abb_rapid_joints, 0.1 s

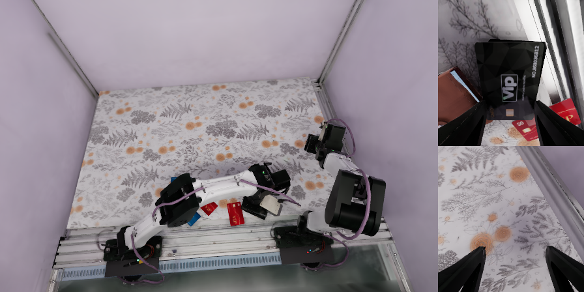R joints -20 82 36 0 0 0, 344 -433 77, 66 -25 -71, -35 -94 0, 65. L joints -75 136 115 -69 0 41, 124 -137 28, 0 0 -100, -90 43 0, 53. Camera -119 -12 912, 50 -1 -87, -7 -100 -2
T_ROB_R: MoveAbsJ [-20.0,81.7,36.3,0.1,-0.2,0.0], vmax, fine, tool0;
T_ROB_R: g_MoveTo 65.1;
T_ROB_L: MoveAbsJ [-74.7,136.1,115.1,-69.2,-0.1,41.3], vmax, fine, tool0;
T_ROB_L: g_MoveTo 52.5;

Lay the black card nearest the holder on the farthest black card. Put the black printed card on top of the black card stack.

T_ROB_R: g_MoveTo 66.1;
T_ROB_L: MoveAbsJ [-75.0,136.3,113.4,-68.1,0.0,41.1], vmax, fine, tool0;
T_ROB_L: g_MoveTo 37.9;
